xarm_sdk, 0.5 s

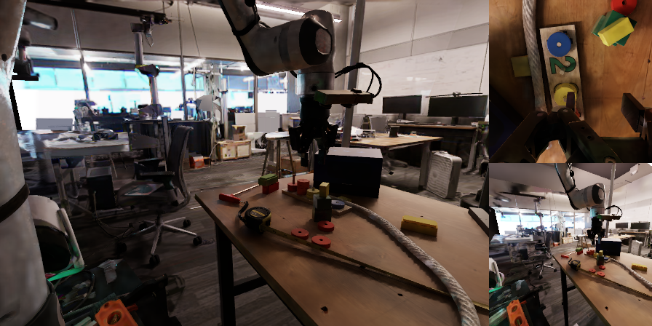R 611 64 129, 1 -2 -100, -96 27 -2, 47. Camera 65 -296 269, 64 74 -22, 76 -65 -2
arm.set_servo_cartesian([611.1, 64.0, 128.9, -179.1, -1.2, -105.7])
arm.set_gripper_position(492)

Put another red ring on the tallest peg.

arm.set_servo_cartesian([478.6, 2.0, 110.9, -179.9, -0.2, -124.8])
